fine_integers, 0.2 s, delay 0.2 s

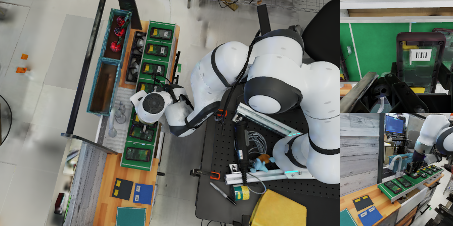R 611 -36 127, 17 -3 -99, -3 100 -3, 59. Camera 455 201 1291, 5 -24 -97, -98 -19 0
61071,-3592,12716,-454,29743,-468,5913

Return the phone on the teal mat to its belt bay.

62418,-9497,10785,-495,29661,11,1861
